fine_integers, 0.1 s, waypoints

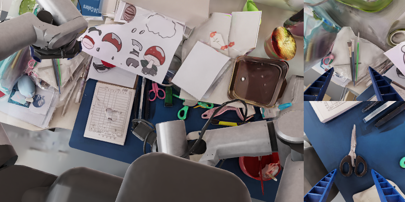R 179 -4 26, 4 8 -100, 92 -38 1, 78. L 350 378 79, -18 26 -95, 43 -85 -32, 76. Camera 118 18 1152, 17 5 -98, 26 -96 0
17875,-381,2571,-25743,-17228,-1197,7805,34958,37831,7885,-27529,-6673,1638,7598

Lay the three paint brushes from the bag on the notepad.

17839,-321,1787,-25692,-17273,-1183,7919,34974,37813,7791,-27517,-6691,1645,7592
